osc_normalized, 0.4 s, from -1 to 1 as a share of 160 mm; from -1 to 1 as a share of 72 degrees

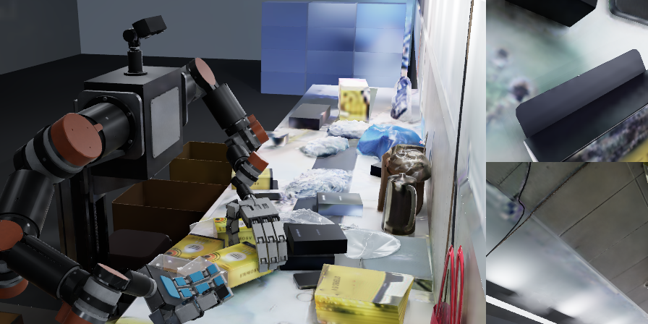R 420 -534 242, 81 34 47, 28 -94 19, 140, tips -102 -35 149, -164 -201 127, -133 -216 126, -105 -236 123. L 364 -33 70, 0 -1 -100, 88 -48 1, 112, tips -102 40 146, -146 188 136, -108 191 140, -68 188 140. Camera 777 -1697 908, -24 92 -30, 97 25 0

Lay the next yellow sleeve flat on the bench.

[0.000, 0.000, 0.000, 0.000, 0.000, 0.000, -0.99, 0.000, 0.000, 0.000, 0.000, 0.000, 0.000, 0.000, 0.000, 0.000, 0.000, 0.000, 0.000, -0.009, -0.017, -0.016, 0.010, -0.001, 0.003, -0.50, 0.000, 0.000, 0.000, 0.000, 0.000, 0.000, 0.000, 0.000, 0.000, 0.000, 0.000, 0.000]
